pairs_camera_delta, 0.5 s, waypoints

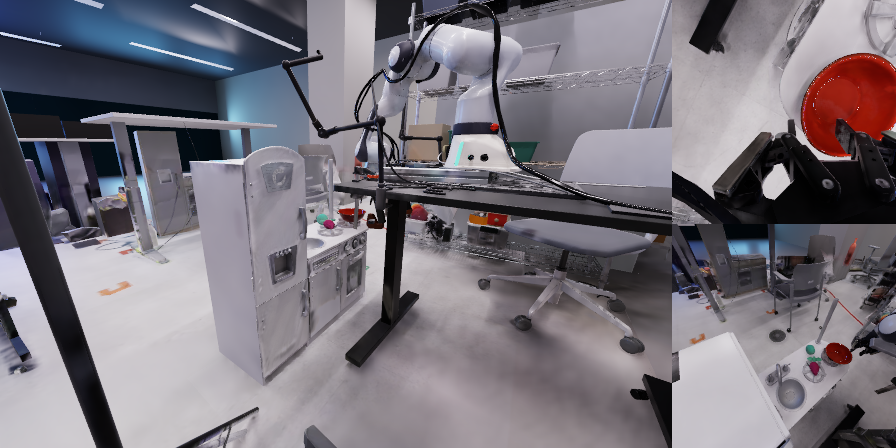R 164 -118 1438, -15 94 29, -99 -15 0, 49. Camera 434, 0 -96 -29

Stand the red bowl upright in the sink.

position x=+0 y=+42 z=+12 rotation rx=+0.0 ry=+0.0 rz=+0.0 grip=+1
